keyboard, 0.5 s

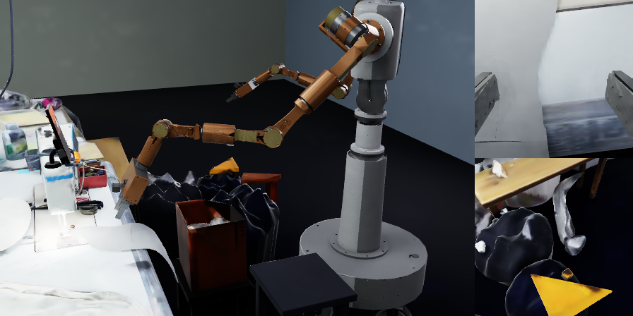R -30 656 2697, -78 58 24, 30 0 96, 84. L -363 712 1481, -48 87 -13, -24 1 97, 54. Base. Head 36 50. Camera 761, 0 34 94, 100 0 0

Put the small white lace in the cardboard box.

L> a19 f15 s5 x6
